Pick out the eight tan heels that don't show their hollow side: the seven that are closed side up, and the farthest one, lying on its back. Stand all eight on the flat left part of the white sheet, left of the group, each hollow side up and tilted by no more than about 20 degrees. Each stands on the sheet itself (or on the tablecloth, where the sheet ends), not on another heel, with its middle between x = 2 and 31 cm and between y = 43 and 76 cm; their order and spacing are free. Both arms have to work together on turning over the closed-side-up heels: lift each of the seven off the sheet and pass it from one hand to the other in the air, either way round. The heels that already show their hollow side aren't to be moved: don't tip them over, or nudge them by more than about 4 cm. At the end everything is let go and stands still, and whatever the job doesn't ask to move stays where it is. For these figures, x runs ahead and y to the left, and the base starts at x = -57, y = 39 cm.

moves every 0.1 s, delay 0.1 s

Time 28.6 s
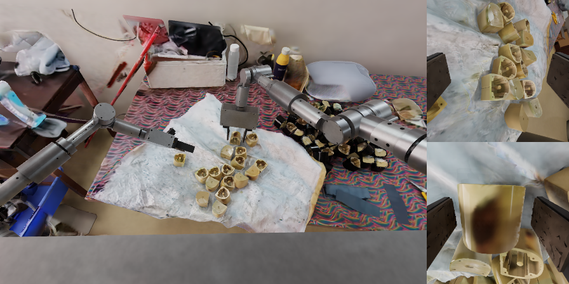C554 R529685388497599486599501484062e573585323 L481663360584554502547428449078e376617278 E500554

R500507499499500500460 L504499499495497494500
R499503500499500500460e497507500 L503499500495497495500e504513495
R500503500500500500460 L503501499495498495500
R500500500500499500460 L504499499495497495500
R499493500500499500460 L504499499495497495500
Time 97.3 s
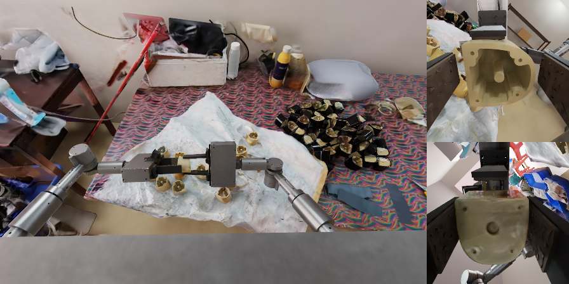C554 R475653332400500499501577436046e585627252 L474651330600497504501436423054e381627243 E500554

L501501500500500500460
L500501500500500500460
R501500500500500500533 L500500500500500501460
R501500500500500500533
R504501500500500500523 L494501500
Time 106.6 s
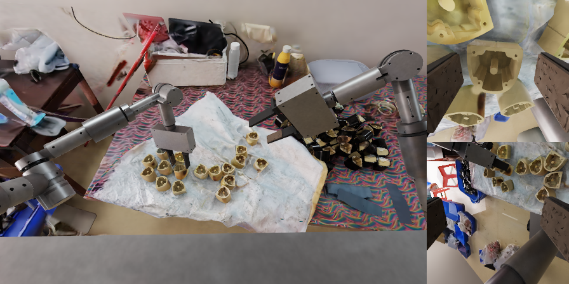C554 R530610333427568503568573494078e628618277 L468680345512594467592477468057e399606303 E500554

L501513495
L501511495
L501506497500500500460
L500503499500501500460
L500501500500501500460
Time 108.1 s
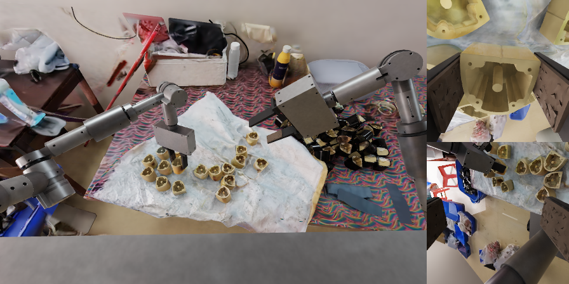C554 R530610333427568503568573494078e628618277 L467677344503596471586482451047e400605304 E500554

L501498495505518503490
L500498496506518503490
L500498496506517504490e505503497
L500498495505517504490e505503496
L501498495505517503490
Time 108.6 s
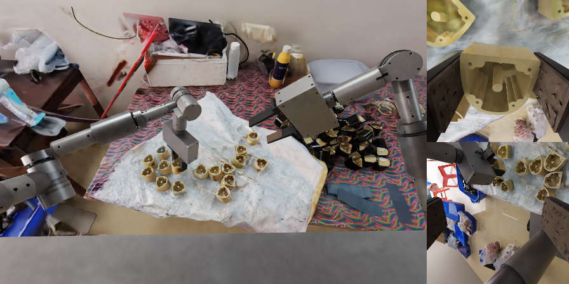C554 R530610333427568503568573494078e628618277 L467675343488598483565494424047e402604304 E500554

L501500495505514503490
L500501495504512503490
L500510497502507501490
L500516499
L499513500
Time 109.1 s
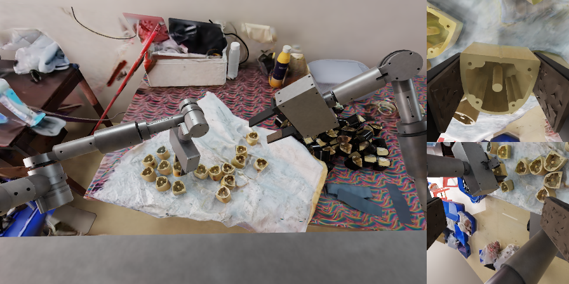C554 R530610333427568503568573494078e628618277 L468677340482598492548502412047e403605303 E500554

L500511500
L500510500
L500508499
L500505500
L500504500
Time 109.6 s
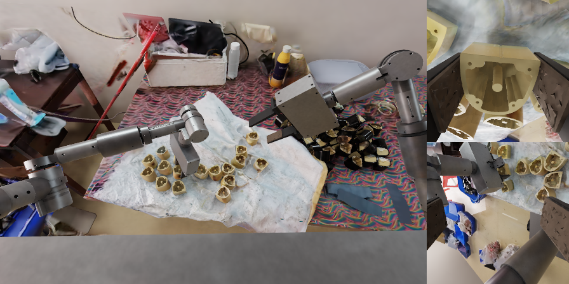C554 R530610333427568503568573494078e628618277 L468682340481598492548502412047e403606302 E500554

L500505500
L500505500
L500503500
L500503500
L500505500
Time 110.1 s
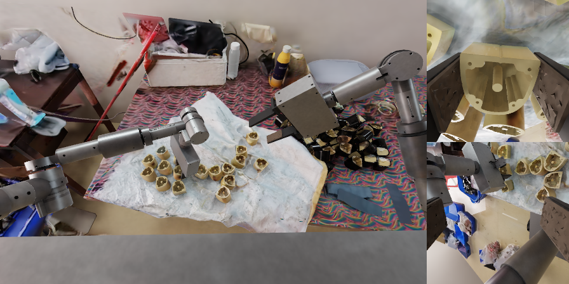C554 R530610333427568503568573494078e628618277 L468684340481598492548502412047e403606302 E500554

L500503500
hold
hold
hold
L500501500500500500514
L501501500500500500513
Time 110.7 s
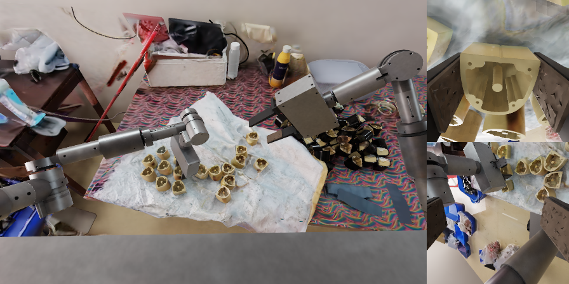C554 R530610333427568503568573494078e628618277 L468685340481598492548502412049e404606301 E500554

L501500500500500500508
hold
L500495500
L501489500
L500479502
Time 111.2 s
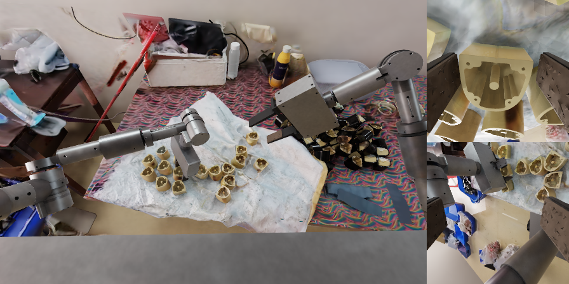C554 R530610333427568503568573494078e628618277 L468684340481598492547502412060e403606302 E500554

L498472503
L493465506501500498518
L488460508502500496518
L483461511503499494500
L482462512504499492500
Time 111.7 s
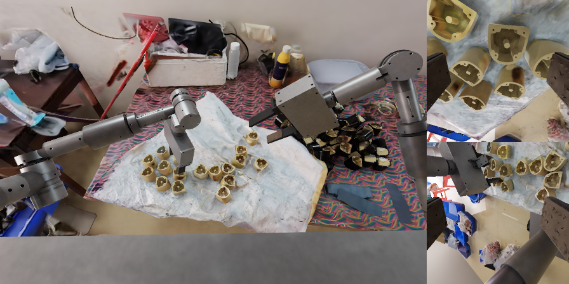C554 R530610333427568503568573494078e628618277 L464666343485599495547502412078e397604304 E500554

L481467512504500492500
L482471512503500492500
L484476510503500492500e479503494
L486479509504500493500e481504492
L489483508503499494500
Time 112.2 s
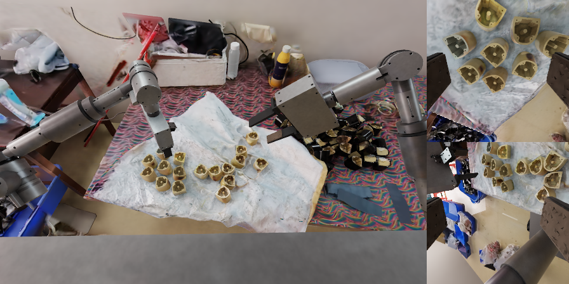C554 R530610333427568503568573494078e628618277 L455650348500600501547501412078e383603303 E500554

L490486507502499494500
L495493503501500497500
hold
hold
hold
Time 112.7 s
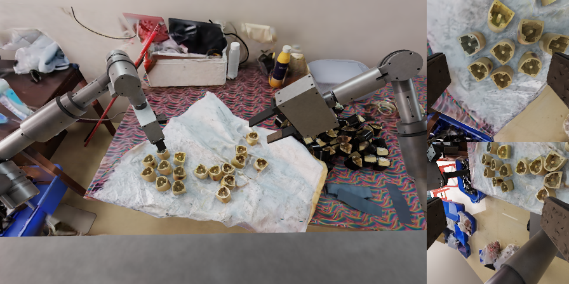C554 R530610333427568503568573494078e628618277 L452645351506600505548501413078e378604301 E500554

hold
hold
hold
hold
hold
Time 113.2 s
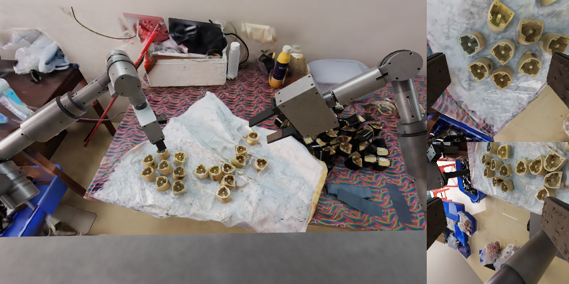C554 R530610333427568503568573494078e628618277 L452645351506600505548501413078e378604301 E500554

hold
hold
hold
hold
hold
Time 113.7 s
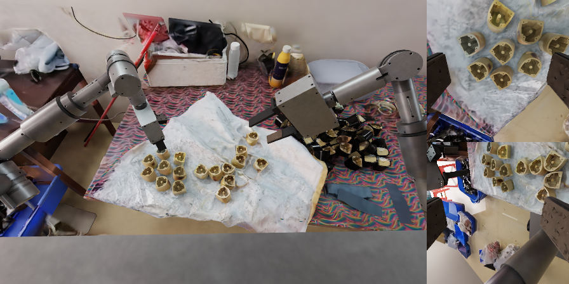C554 R530610333427568503568573494078e628618277 L452645351506600505548501412078e378604301 E500554

done
